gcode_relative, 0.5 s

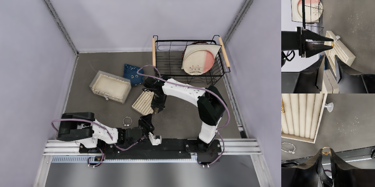R 198 -51 86, 2 -2 -100, -33 -94 1, 20. L 141 -14 107, 59 -76 -27, -38 3 -93, 26. Camera -160 18 946, 48 3 -88, 0 -100 -3

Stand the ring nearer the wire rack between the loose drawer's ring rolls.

T1 G91 G1 X0.0 Y0.0 Z0.0 A0.0 B0.0 C0.0 S13.5
T2 G91 G1 X1.4 Y-20.8 Z-16.9 A1.7 B-3.1 C-1.2 S25.3
